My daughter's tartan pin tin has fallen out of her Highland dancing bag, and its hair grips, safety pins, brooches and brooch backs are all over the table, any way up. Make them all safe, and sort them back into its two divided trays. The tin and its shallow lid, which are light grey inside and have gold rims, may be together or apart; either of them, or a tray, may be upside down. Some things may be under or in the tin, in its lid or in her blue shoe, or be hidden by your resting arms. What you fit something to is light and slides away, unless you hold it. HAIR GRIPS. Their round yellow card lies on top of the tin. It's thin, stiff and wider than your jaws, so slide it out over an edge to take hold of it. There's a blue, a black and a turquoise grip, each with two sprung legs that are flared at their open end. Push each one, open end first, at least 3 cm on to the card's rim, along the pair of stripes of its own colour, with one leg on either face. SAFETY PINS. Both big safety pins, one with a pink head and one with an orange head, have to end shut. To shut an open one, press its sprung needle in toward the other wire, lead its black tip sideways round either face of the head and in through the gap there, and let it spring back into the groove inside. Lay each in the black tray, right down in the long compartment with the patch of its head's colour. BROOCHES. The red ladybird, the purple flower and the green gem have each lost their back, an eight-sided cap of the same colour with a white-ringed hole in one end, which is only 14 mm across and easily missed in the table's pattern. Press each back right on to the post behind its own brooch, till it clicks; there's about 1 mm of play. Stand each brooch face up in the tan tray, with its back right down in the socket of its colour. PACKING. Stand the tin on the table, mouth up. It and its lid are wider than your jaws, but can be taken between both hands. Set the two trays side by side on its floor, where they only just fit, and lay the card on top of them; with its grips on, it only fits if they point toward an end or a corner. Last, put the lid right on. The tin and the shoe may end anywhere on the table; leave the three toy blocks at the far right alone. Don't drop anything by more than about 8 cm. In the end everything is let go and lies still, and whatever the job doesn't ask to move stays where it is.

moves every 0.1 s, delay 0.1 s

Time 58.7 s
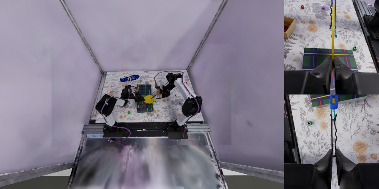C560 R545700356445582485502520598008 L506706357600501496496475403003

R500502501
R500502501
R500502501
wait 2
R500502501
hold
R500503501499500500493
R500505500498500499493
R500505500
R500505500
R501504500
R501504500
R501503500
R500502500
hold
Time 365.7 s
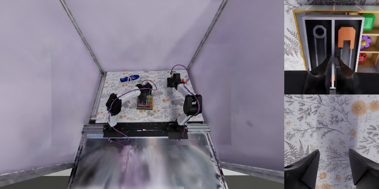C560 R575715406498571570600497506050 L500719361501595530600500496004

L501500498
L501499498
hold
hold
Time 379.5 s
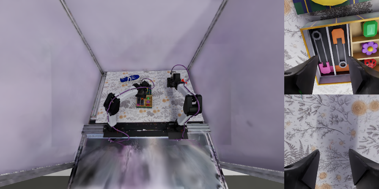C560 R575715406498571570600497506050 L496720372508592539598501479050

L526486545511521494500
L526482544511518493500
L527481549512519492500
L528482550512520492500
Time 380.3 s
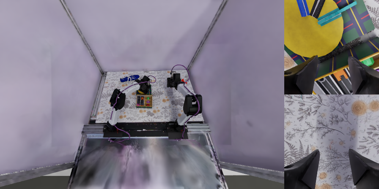C560 R575715406498571570600497506050 L505725391525589537584499445050

L526483546512518492500
L522484541512517492500
L524482540512517492500
L519481533511513493500
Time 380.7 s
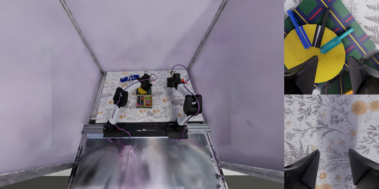C560 R575715406498571570600497506050 L511728401535587535572499430050

L517480530510512493500
L516479527510510493500
L516479527509509493500
L513481524509508494500
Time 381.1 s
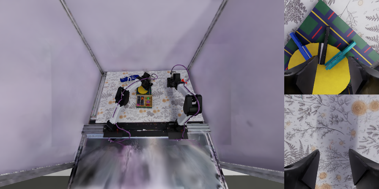C560 R575715406498571570600497506050 L513729406540585534565500424050

L512482522508507494500
L510482520507506495500
L511480521508506494500
L510480521508506494500
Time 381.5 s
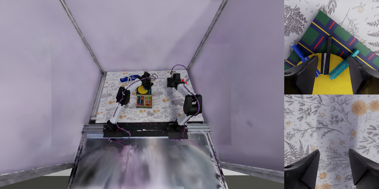C560 R575715406498571570600497506050 L515731409544584533559500419050

L507480516507504495500
L507478515506502495500
L507477514506501495500
L506476513506500495500
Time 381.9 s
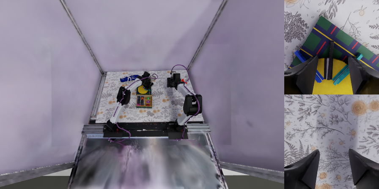C560 R575715406498571570600497506050 L516732411546583532556501417050

L505478512505500495500
L505478511505500496500
L504479511505500496500
L503485508504500497500
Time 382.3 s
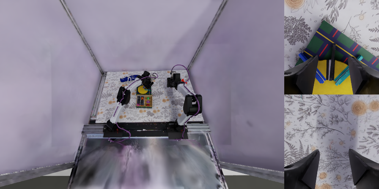C560 R575715406498571570600497506050 L517729413548581534556502417050

L501494502
L501496501
L501496501
L501496501
L501496500
L501497501
L501497500
L501497500
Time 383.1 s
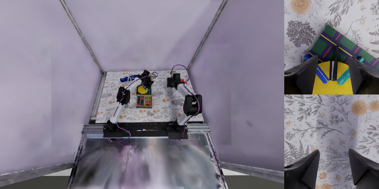C560 R575715406498571570600497506050 L517727414549580535556502417050

L500497500
L500497499
L500498499
L500497499
L500497499
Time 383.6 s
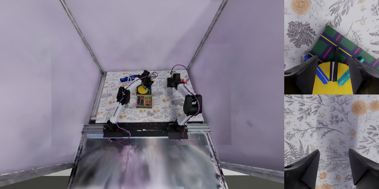C560 R575715406498571570600497506050 L517727414549580535556502417050

L500496500
L500496500
L500495500
L500496500
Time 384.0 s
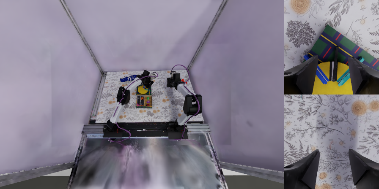C560 R575715406498571570600497506050 L517727414549580535556502417050

L500497500
hold
hold
L500502500
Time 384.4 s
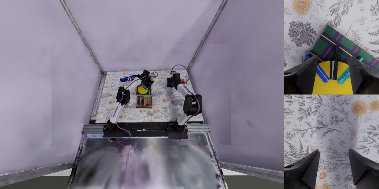C560 R575715406498571570600497506050 L517726414549579536556503417050

L500502500
L504507498501504500472
L506510496503507500472
L508512495503509500480
L507507498503508499500
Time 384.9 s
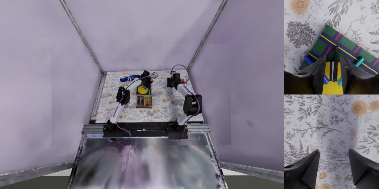C560 R575715406498571570600497506050 L517729413549580535554503416023

L508501501504506498500
L507502501503504498500
L505505499502502499500
L505505499
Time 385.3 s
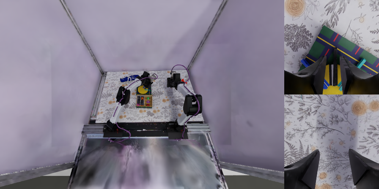C560 R575715406498571570600497506050 L518731413551579534550505413022

L505505500
L505503500
L505501500
L505500499
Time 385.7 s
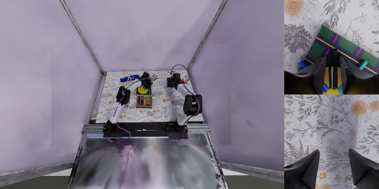C560 R575715406498571570600497506050 L518733413552578534550505413022

L504500499
L504500498
L504500498
L503501498
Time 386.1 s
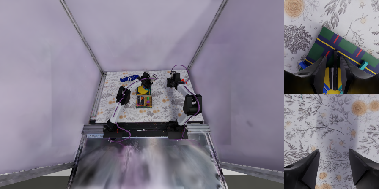C560 R575715406498571570600497506050 L518733414552578535550506413022

L503501498
hold
hold
hold
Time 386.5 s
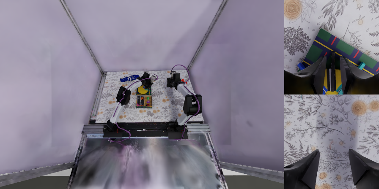C560 R575715406498571570600497506050 L519733413552578535549506413022

hold
L499500500
L499499501
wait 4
L499499500500500500478
L499499501500500500478
L499499501500500500487
hold
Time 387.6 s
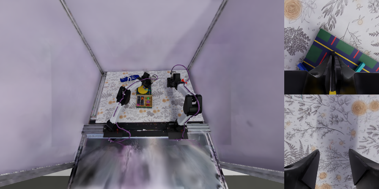C560 R575715406498571570600497506050 L519733413552578535549506413004

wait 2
L500493500
L500487500
L500480500
L501475500
L500474499
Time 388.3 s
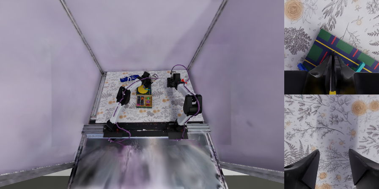C560 R575715406498571570600497506050 L519729413553578535548506413004

L499474498
L499471483499505501496
L499467468498510501496
L499470455497513502496
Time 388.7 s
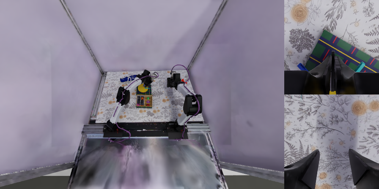C560 R575715406498571570600497506050 L519723413553578534547506412004

L502474447498515502496
L504485452498513502496
L503496452497513502496
L501503453496513502496
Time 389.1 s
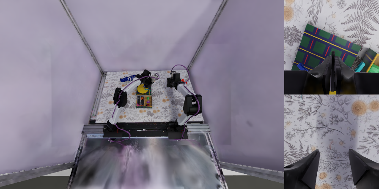C560 R575715406498571570600497506050 L520713400557578526536506407004

L499506459496512503496
L502503458498512502496
L504500456499513501496
L502502458499512501496
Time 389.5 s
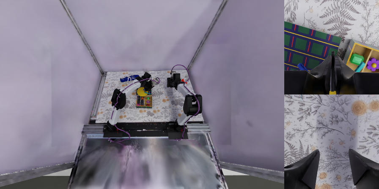C560 R575715406498571570600497506050 L520714387557581517525503403005

L504503459499513500496
L504505463499512499496
L503509464499511500496
L504508474500508500496
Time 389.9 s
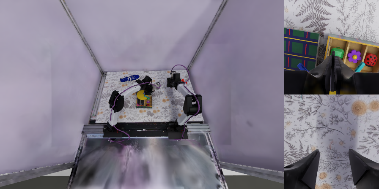C560 R575715406498571570600497506050 L520715375557582509513501401005

L505508480500507499496
L504509485500506499496
L502511485500506499496
L502511485500506499496
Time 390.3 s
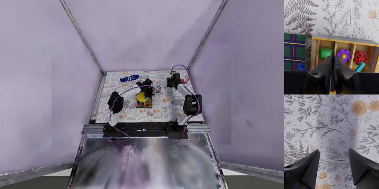C560 R575715406498571570600497506050 L520717369557582504507500400005

L503508486500505499496
L504506488500505499496
L504506489500504499496
L503507488500504499496
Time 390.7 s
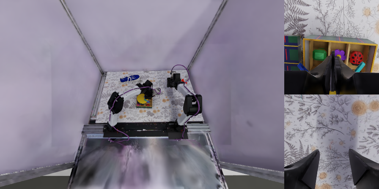C560 R575715406498571570600497506050 L521719366557582501503500400005

L502508487500504499496
L502506490500503499496
L503503494
L503502496
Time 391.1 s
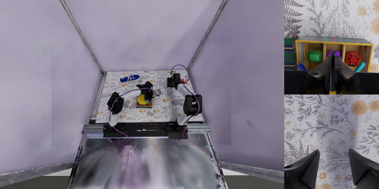C560 R575715406498571570600497506050 L521721363557582500500500400005

L502502496
L502502496
L501502496
L501502496
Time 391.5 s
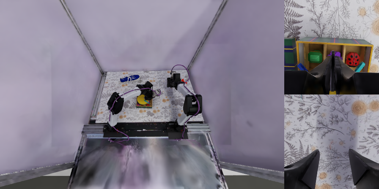C560 R575715406498571570600497506050 L521721363557582500500500400005

L501502497
hold
hold
hold
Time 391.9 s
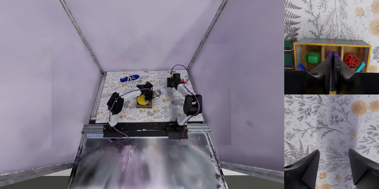C560 R575715406498571570600497506050 L521721362558582499499500400005

hold
L499502502
L498505503500500499496
L498506504
L498506504
L499502504
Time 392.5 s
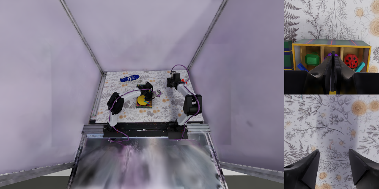C560 R575715406498571570600497506050 L521722362558581499498500400005

L500501504
L499502503
L499502503
L499502503
L498502502
L498502502
L499502502
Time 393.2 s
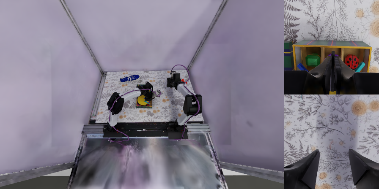C560 R575715406498571570600497506050 L522722362559581499498501400005

L499502501
L500502500
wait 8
L500506500
L500511500
L500515501
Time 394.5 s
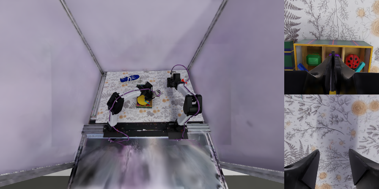C560 R575715406498571570600497506050 L522722363559581499498501400005

L499519500
L499518500
L499517499
L499515500
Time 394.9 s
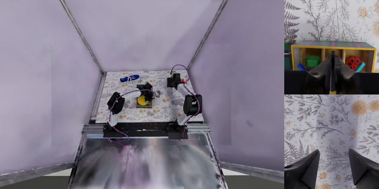C560 R575715406498571570600497506050 L522725363559581499498501400005

L499513500
L499514500
L499515500
L498514499
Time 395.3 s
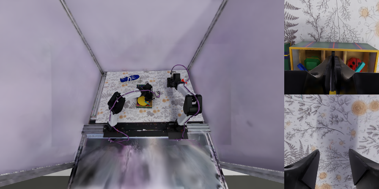C560 R575715406498571570600497506050 L522727363559581500498501400005

L498512499
L498509499
L499507499
L498507499
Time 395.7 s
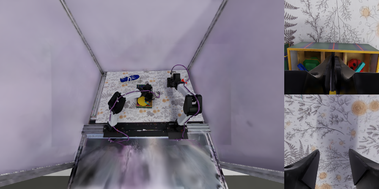C560 R575715406498571570600497506050 L522729363559581500498501400005

L498508499
L498507499
L498506499
L499503499
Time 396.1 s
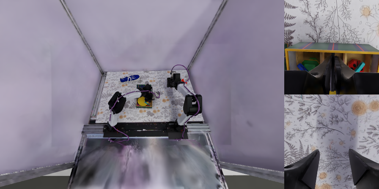C560 R575715406498571570600497506050 L522730363559581499498501400005

L498502499
L498502499
L498502499
L498502499
L498502499
L498502499
L498502499
L498502499
L498502499
L498502499499500501514
L498502499499500501512
L498495499499500501510
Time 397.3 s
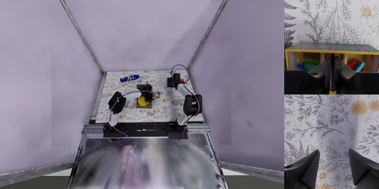C560 R575715406498571570600497506050 L522730363559581499498501400010

L499487499
L502473500
L504462502
L506449504502500498500
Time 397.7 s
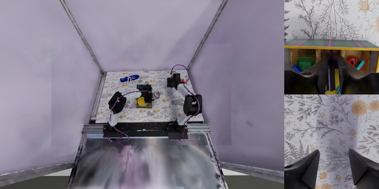C560 R575715406498571570600497506050 L520731362556583497498497400016

L506440504503500497500
R495503500501494502460 L495441511503500497500
R489505500503489503460 L482445518503500497500
R486507501504485503472 L474450521503500497500
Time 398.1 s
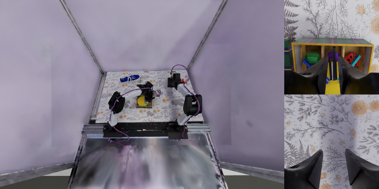C560 R574715406497571570600497507025 L520722364555583496498497400016

R484509500504482504500 L469458524503500494494
R482507502506481504500 L470463523504502491494
R481506503506481504500 L472468522504503489500
R479509502506480504500 L472475522504504487500
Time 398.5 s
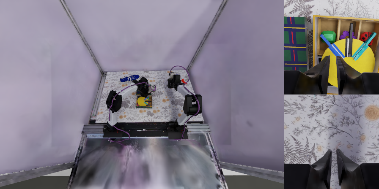C560 R570717405484569571598501522010 L509718373556583498502496400010

R478510502506479504500 L472482521503504486500
R479513502506479505500 L474486520503504484500
R478514501505479505500 L477487523505504482500
R478513501505479505500 L480487526506504480500
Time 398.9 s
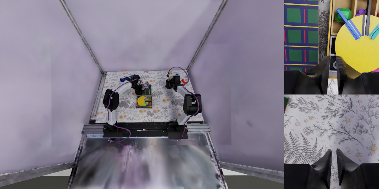C560 R564719406469564570592504538010 L496720380562578497503494400010

R477512501506479505500 L483488527507505479500
R476512499506478505500 L484492529507505478500
R475513498506478505500 L484500529506505478500
R475512498505478505500 L484507527504505479500
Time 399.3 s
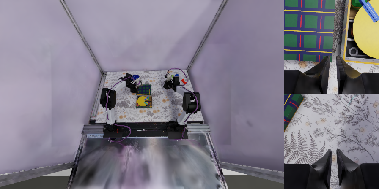C560 R558722407454559566584505554010 L486721388574568500503496400010

R474512497505478505500 L486511527503504479500
R474512497506478505500 L488510527504504478500
R474509498506478505500 L490506529505504477500
R474507499507478506500 L497507531507504476500
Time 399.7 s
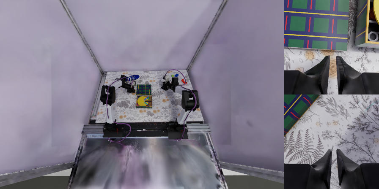C560 R553726406441556558573507568010 L477731395583556498503492400010

R472506500507477506500 L503508534508503476500
R473502502508478506500 L508508530508503477500
R469501503510475507500 L510498523508503482500
R466502501510472508500 L508497517507502491500
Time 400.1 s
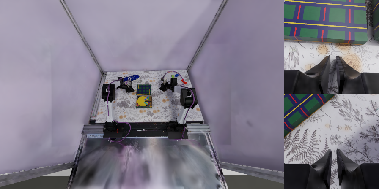C560 R547731405429551549560508579010 L475737402593537499502492400010

R463505500510469509500 L505497511506502497500
R463507497509469509500 L504497509505501500500
R471504493506476507500 L504498508504501500500
R475503490504478507500 L504498507503501501500
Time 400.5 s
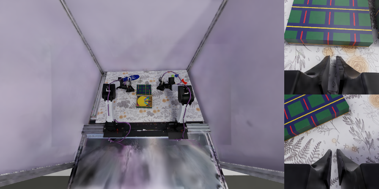C560 R539734408417543535540503592010 L475737404595531500501495400010

R478502489503479507500 L503497507503501501500
R479503492503480507500 L503498505
R481505489501483506500 L503498501
R483505486499484506500 L502498499
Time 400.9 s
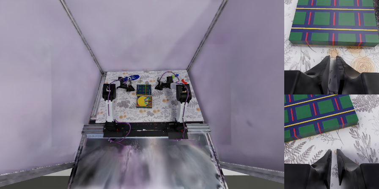C560 R534735408411539523524498597010 L476737406595532500501498400010

R484503487499485506500 L501498499
R485502489500485506500 L501498499
R485503488499485506500 L501498499
R485504486498485506500 L501498499
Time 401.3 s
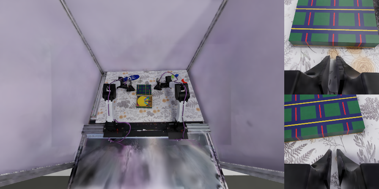C560 R531736408408536513512495599010 L476737406595532500500498400010

R487502486497488506500 L500498499
R490501485496491505500 L500498499
R493499485496494505500 L500498499
R493497488496496505500 L500498500
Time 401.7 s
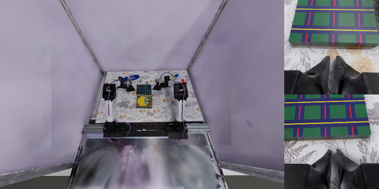C560 R530738407407536506505494600010 L476737406595532500500498400010

R493497491496496505500 L500498500
R493497491496497505500 L500498500
R494498492496497504500 L500498500
R496499494497498503500 L500498500
